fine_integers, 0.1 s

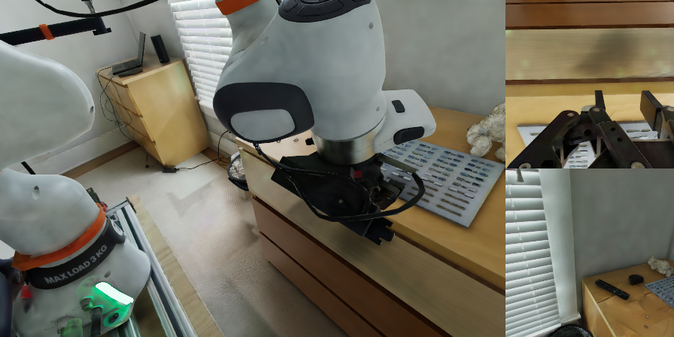R 426 -233 63, 35 3 -94, -4 100 1, 40. Camera 121 -403 407, 40 69 -60, 79 -60 -16
42600,-23269,6334,-548,27836,312,4049

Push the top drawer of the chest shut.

40323,-22662,12574,-699,28297,202,8139
